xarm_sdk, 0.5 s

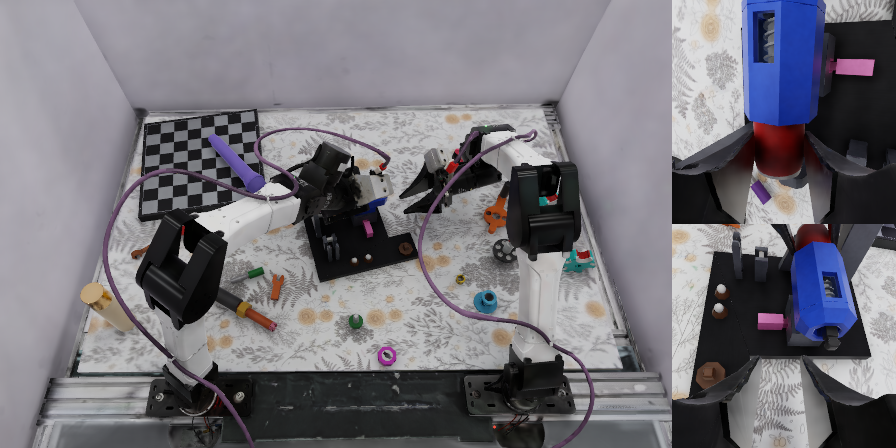R 387 -115 107, -17 96 -24, 97 21 14, 32. L 391 29 107, 49 -45 -75, -87 -26 -41, 40. Camera -181 24 963, 51 2 -86, 0 -100 -2
right.set_servo_cartesian([386.7, -115.0, 107.2, 149.0, -74.1, 132.1])
right.set_gripper_position(292)
left.set_servo_cartesian([391.2, 29.2, 107.4, -151.2, -31.0, -89.3])
left.set_gripper_position(367)

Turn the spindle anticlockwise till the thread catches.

right.set_servo_cartesian([386.6, -115.1, 107.0, 149.3, -74.0, 131.8])
right.set_gripper_position(294)
left.set_servo_cartesian([392.9, 27.6, 107.6, -155.8, -32.2, -87.7])
left.set_gripper_position(226)
